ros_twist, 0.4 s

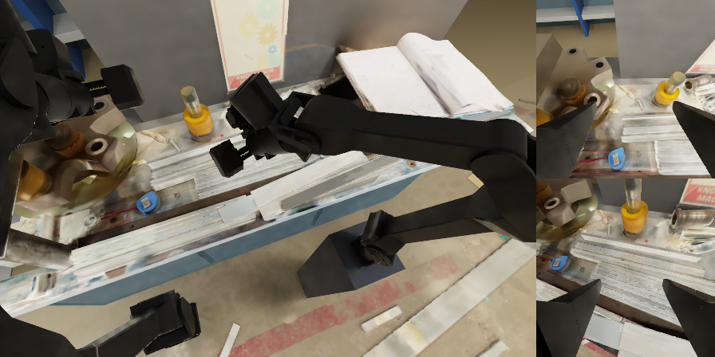R 290 -7 181, 60 33 -73, 36 -93 -12, 71. L 387 230 305, 76 0 -65, 0 -100 0, 86. Camera -28 43 597, 46 -16 -87, -34 -94 0

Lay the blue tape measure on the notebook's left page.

right_twist: {linear: {x: -0.022, y: 0.260, z: -0.106}, angular: {x: 0.05, y: 0.18, z: 0.02}}
right_gripper: {position: 0.072}
left_twist: {linear: {x: 0.000, y: 0.000, z: 0.000}, angular: {x: 0.00, y: 0.00, z: 0.00}}
left_gripper: {position: 0.086}
